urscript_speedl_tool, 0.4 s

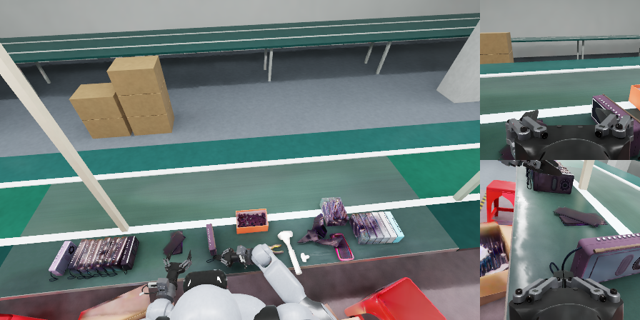R -166 1257 516, -85 50 18, 12 -14 98, 2. L -315 1138 508, 7 26 96, 100 -2 -7, 90. Camera 1282, -2 71 71, 100 2 0

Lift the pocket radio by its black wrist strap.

speedl(in_tool([0.010, -0.021, -0.012, 0.18, -0.06, 0.48]), a=5) # right
rq_move(255) # right
speedl(in_tool([-0.001, -0.002, 0.000, 0.01, 0.00, -0.01]), a=5) # left
rq_move(0) # left
